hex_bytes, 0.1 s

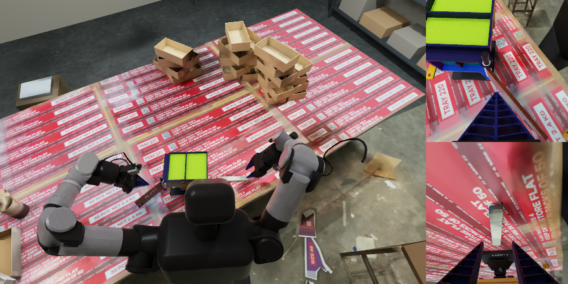R 148 1149 564, -48 87 -5, 3 -4 -100, 46. L -324 1027 455, 71 70 5, 8 -1 -100, 0. Camera 1220, -2 83 55, 100 3 0

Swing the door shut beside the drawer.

8048017FE8008008008E47FF8BF7CA82F7A1827FFF
